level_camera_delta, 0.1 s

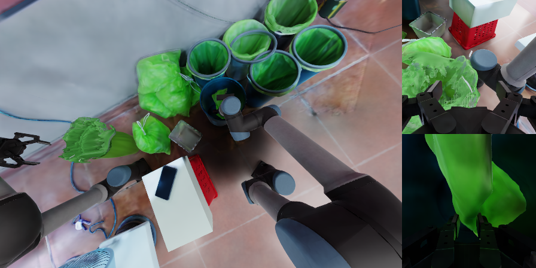R 63 731 251, -4 97 24, 100 4 4, 24. L -776 441 -14, 66 71 -25, -17 -18 -97, 80. Camera 895, -11 98 14, 99 11 0

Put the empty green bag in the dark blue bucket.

R500504500500500500540 L500500500500500500499
